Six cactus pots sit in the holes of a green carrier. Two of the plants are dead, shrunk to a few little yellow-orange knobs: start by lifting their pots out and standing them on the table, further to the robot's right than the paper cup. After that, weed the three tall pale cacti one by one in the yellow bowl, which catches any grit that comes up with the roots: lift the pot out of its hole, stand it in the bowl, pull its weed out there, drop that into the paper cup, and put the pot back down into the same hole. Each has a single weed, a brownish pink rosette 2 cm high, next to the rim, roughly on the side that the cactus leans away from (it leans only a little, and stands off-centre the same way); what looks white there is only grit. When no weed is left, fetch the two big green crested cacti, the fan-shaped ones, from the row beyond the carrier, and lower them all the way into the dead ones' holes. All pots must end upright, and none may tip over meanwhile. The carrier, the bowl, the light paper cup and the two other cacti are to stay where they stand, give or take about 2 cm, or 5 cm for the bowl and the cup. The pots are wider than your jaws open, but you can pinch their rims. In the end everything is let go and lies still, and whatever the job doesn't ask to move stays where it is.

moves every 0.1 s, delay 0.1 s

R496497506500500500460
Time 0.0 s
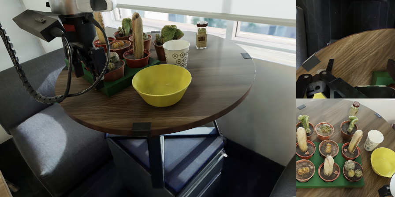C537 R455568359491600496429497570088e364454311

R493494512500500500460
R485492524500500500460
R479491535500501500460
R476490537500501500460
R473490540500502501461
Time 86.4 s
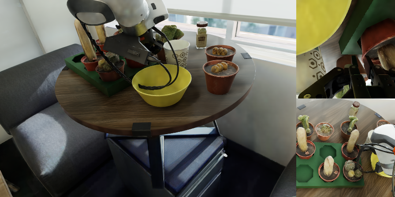C537 R492576419512580559415478547018e398467331

R456450464495482503500
R444459474494479503500
R439467484493478503500
R448478491494483502500
R449485499494482502500
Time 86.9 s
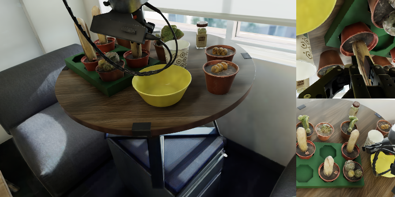C537 R483562412499581558408477530018e387460326

R448488506494481502500
R455491507494484502500
R456495513494483501500
R456498518494481501500
R464498515495484501500
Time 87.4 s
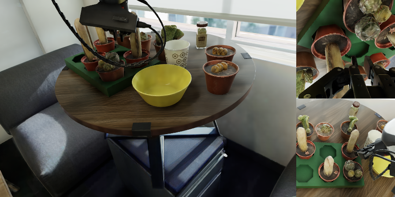C537 R468559416485585551403477509018e383459326

R468505518495484501500
R473511517495484501500
R477516517495484501500
R481518515495487501500
R486517512496490501500
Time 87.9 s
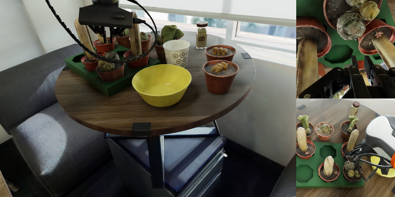C537 R457563423477587543403478492018e384459328

R489513509497493501500
R492510507498494501500
R493507505498496500500
R494505505498496500500
R494505505498497500500
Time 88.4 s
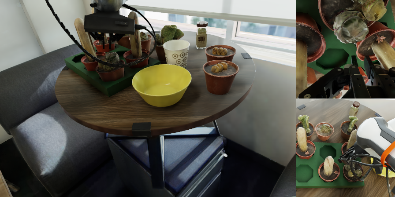C537 R454569426473587540404477485018e388462331

R494505505498497500500
R494505505498497499500
R496503504498498499500
R497501503
R498498501
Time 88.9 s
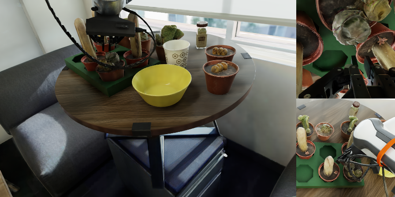C537 R453572427471587539404477482018e390463332

R498497500
R498497500
R497497500
R497498500
R498498499
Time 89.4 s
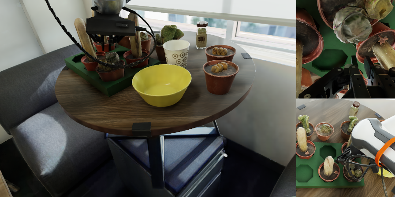C537 R453572428472588538405478480018e390463332

R499498498
R500498497
R500498497
R499498497
R498498498
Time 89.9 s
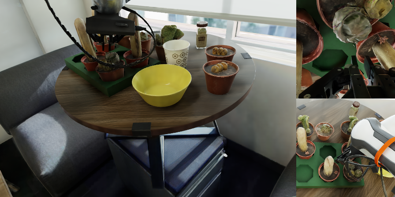C537 R453572428472588538404478481018e390463332

R497499499
R497499499
R498500499
R499501498
R499501498
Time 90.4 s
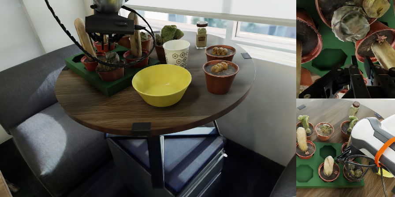C537 R452571428472588538404477482018e389462332

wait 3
R498507503
R496512505
R496515508
R498516509
R500516510
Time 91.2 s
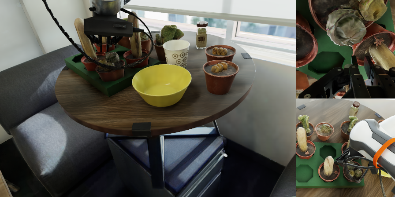C537 R450573428471588536405476481018e389463333

R502515510
R503515511
R503515511
R503514511
R503513510
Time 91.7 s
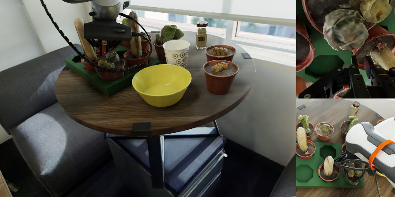C537 R449576429471589536405476481018e390463334

R503510509
R504508509
R504506508
R504505508
R504505508
R504505508
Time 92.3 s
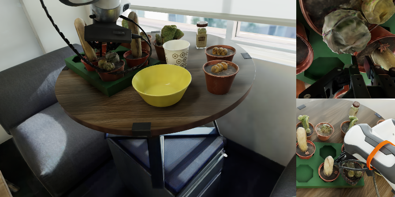C537 R449578429471589536405476481018e391464334

R503505507501500500481
R502504506501500500481
R502501504501500500484
R502499503501500500493
R501499503500500500495
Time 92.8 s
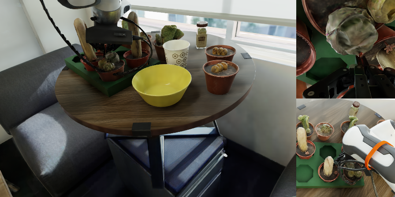C537 R449580431472589537404477482005e392464335

R501499503500500500495
R501499502500500500495
R501499501
hold
hold
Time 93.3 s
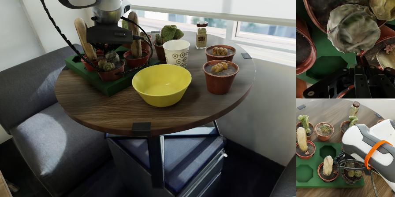C537 R450580431472589537404477481005e392465335

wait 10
R500492499
R500486499
R499475499
R498465499
R498452498
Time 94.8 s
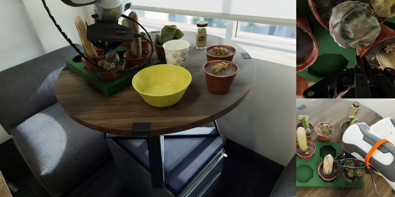C537 R450578432472589537404478482005e392465335

R497443496
R499436491
R500433486
R512438479
R523445474
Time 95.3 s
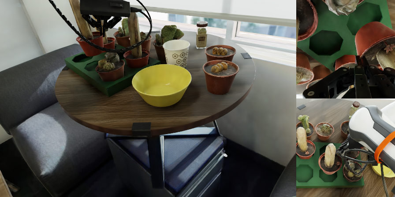C537 R451558432472589537404478481005e386461332

R534461472
R539475472
R541485474
R531493483501498502495
R531499484502497502495
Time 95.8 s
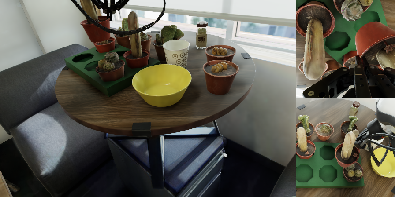C537 R464544422474589536404478484005e386460329

R533503482502496502495
R537504478502496501495
R531503482502496501495
R531506480502497501495
R531508478501496501495
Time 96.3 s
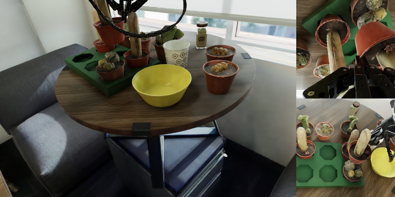C537 R476545415473589537404478485005e393464329

R533511475501496501495
R527509480502496501495
R527511479502496501495
R528513477502496501495
R530515474502496501495
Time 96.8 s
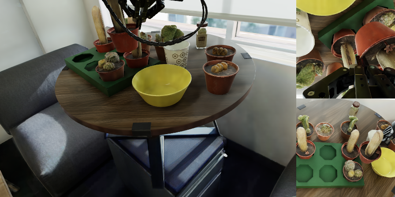C537 R487550406473589536404477485005e400467328

R525512479502497501495
R525514478502497501495
R526516477502496500495
R528518474502496500495
R523515479502496501495
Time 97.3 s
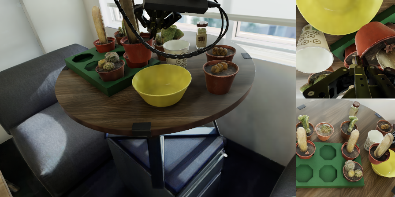C537 R497555397473589536404477485005e407472327

R523517478502496501495
R525519477502496501495
R527521475502496500495
R520516482502496501495
R517517484503496501495
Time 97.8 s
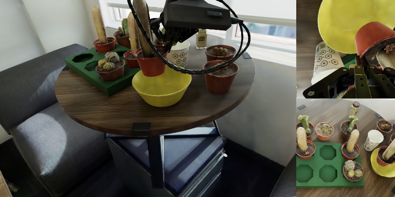C537 R507563387473589536404477485005e414477326

R515517487502496501495
R510522491502496500495
R505524495502496500495
R502522499502496500495
R502520501502497499495
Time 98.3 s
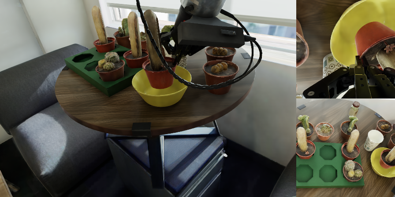C537 R511570383472589536404476484005e419482325

R502517501502497499495
R501515501502497499495
R500511501502497498495
R500510502502497498495
R500510502502497498495
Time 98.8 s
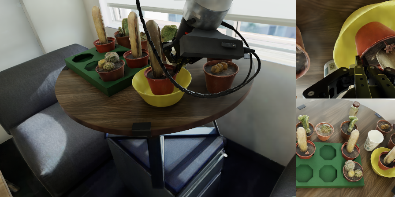C537 R512576382471589536404475484005e420485325

R499511502502497499495
R498511502502498499495
R498511502502498499495
R498508502502498498495
R498506502502497498495
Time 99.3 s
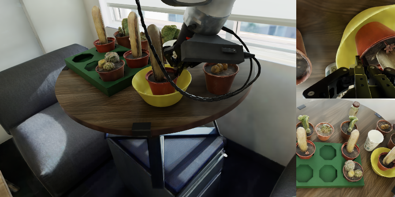C537 R512579382471589536404475484005e421486325

R497504502502497499495
R496503502502497499495
R496502502502497499495
R496502502502497499495
R497502502
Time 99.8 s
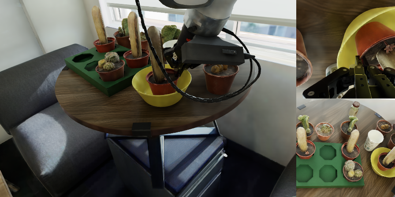C537 R512580382471589536404476483005e421486325

R497501502
R498500502
R498500502
R498500502
R498500501
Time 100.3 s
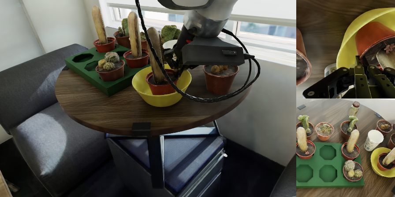C537 R512580383471589537405477481005e421486325

R498500501
hold
hold
hold
hold
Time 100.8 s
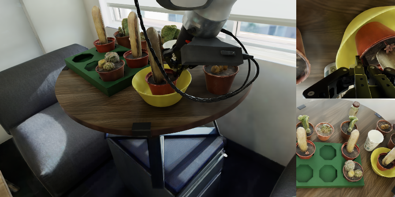C537 R512580383471588537405477481005e421485325

hold
hold
R500500498500500500514
R501500497500500500514
R501499497500500500514
R502498497500500500505
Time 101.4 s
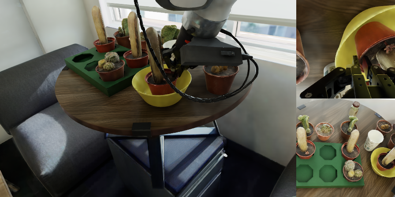C537 R511580383471588537405477481016e421485325

R505489494
R508481490
R509472485500499499500
R510465482500498498500
R503467477501495494500
